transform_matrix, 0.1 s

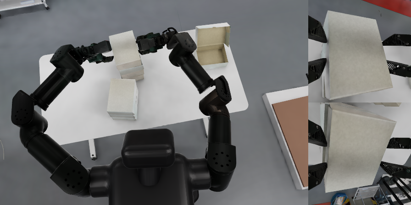R 666 28 216, 32 60 -73, 85 16 50, 35. L 639 174 216, 43 -43 -79, -90 -19 -39, 34. Camera 4 -26 1320, 30 -1 -95, -7 -100 -1
right matrix: -0.423 0.849 0.317 0.666 0.781 0.164 0.602 0.028 0.459 0.503 -0.732 0.216; gripper: 0.035
left matrix: -0.014 -0.903 0.430 0.639 -0.881 -0.192 -0.432 0.174 0.473 -0.385 -0.792 0.216; gripper: 0.034

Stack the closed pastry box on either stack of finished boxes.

right matrix: -0.434 0.848 0.305 0.663 0.773 0.176 0.609 0.030 0.463 0.500 -0.732 0.215; gripper: 0.034
left matrix: -0.031 -0.905 0.425 0.638 -0.878 -0.179 -0.445 0.170 0.478 -0.387 -0.789 0.216
